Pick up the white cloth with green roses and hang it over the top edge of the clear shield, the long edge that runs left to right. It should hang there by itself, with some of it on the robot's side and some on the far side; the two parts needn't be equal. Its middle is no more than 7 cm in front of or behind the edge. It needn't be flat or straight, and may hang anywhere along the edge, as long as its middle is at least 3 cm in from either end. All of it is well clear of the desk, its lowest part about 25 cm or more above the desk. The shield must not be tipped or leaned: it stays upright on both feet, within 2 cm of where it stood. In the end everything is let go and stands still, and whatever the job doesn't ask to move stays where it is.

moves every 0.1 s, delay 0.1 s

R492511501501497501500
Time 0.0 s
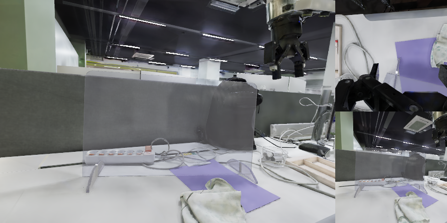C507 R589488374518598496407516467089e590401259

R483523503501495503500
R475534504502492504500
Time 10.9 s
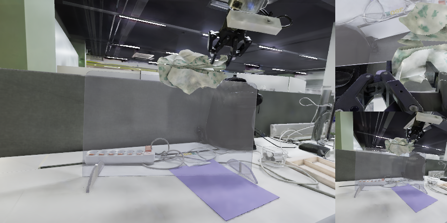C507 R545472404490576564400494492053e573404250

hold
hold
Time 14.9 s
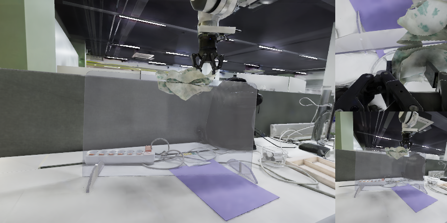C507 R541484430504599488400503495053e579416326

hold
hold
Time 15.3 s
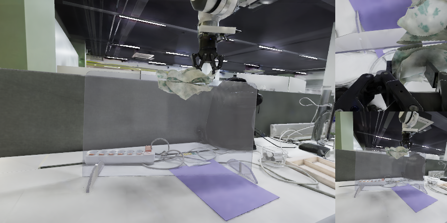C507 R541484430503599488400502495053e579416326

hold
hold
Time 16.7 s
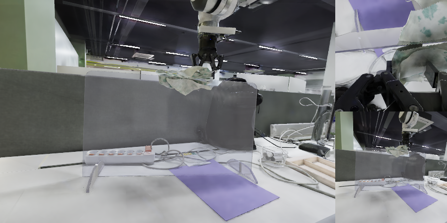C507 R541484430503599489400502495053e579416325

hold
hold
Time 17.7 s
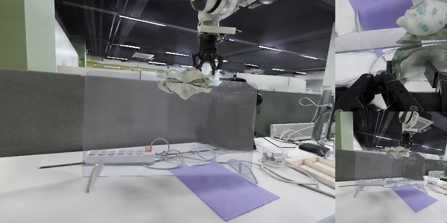C507 R541484430503599488400502495053e579416325

R501500500499501499522
R500500501500501499522
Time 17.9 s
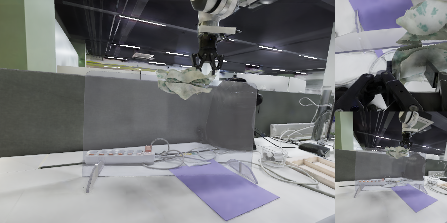C507 R541484430503599488400502495065e579416325

R500499501500501500515
R500499502500501500505
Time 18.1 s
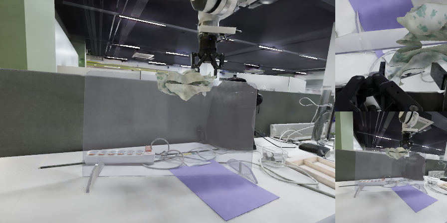C507 R541484430503599488400502495075e579416325

hold
hold
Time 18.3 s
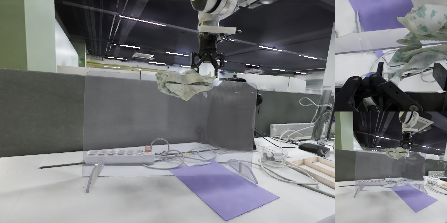C507 R541484430503599488400502495075e579416325

hold
hold
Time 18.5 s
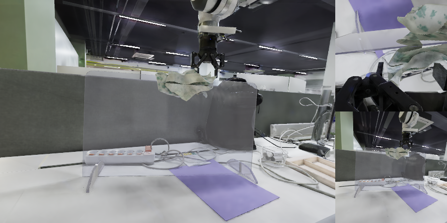C507 R541484430503599488400502495075e579416325

hold
hold
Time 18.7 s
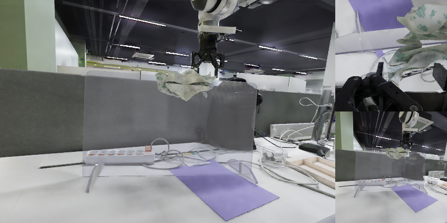C507 R541484430503599488400503495075e579416325

hold
R499490501
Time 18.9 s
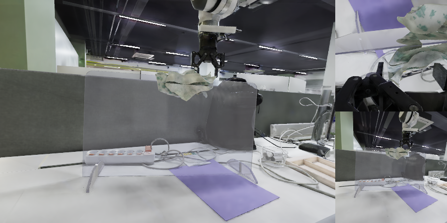C507 R541483430503599488400503495075e579416325

R499480501
R499464499
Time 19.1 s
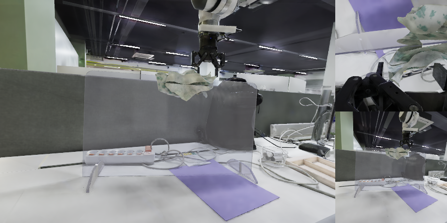C507 R541482430503599488400503496075e579416325

R498453496
R499450485
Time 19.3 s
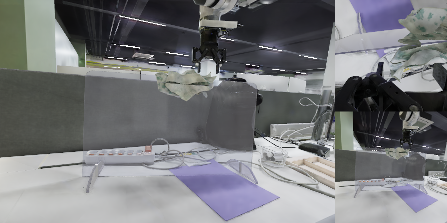C507 R542476429503599488400503496075e579416325

R501451474
R502460468
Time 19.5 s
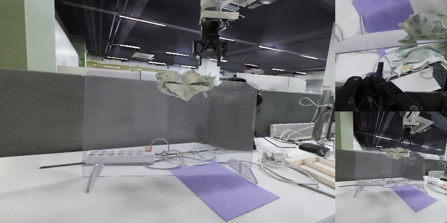C507 R542468427503599488400503497075e579415324

R502468467
R503481475
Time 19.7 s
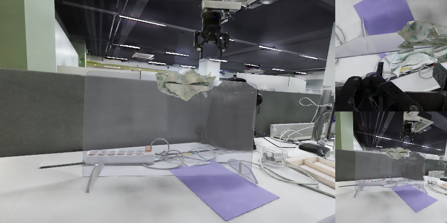C507 R542462423503599488400503497075e578413321

R504494482
R504503488
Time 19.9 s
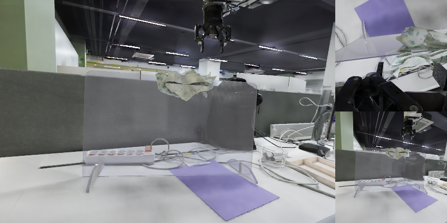C507 R542459421503599489400503497075e578411318

R503506492
R503506493
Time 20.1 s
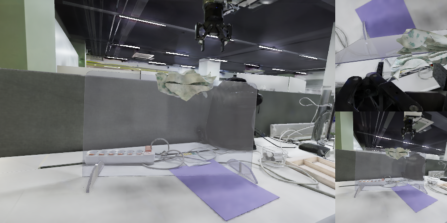C507 R542459420504599488400503497075e578411318

R502504494
R502503495
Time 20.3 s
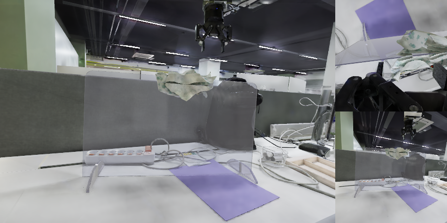C507 R543460419503599487400503497075e579411317

R502501497
hold
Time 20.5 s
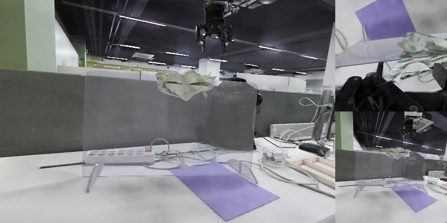C507 R543460419503599487400502496075e579410316

hold
hold
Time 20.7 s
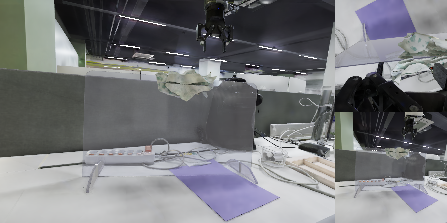C507 R543460418503599488400503495075e579410315

R499501502
R499501502
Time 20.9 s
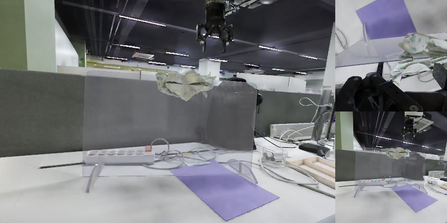C507 R543460418503599488400503495075e579409315

R499500502
R499500502
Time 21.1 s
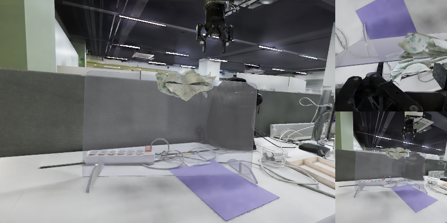C507 R543460419503599488400503495075e579410315

R499500502
R499500502
R499500502
R499500502
R499500502
R499500502
R499500502
R499500502
R499499502
R499499502
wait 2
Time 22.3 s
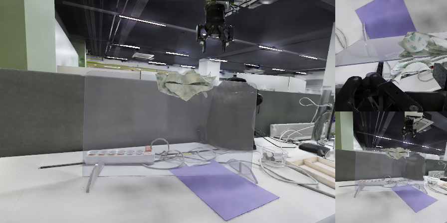C507 R543460419503599488400502495075e579410316

done
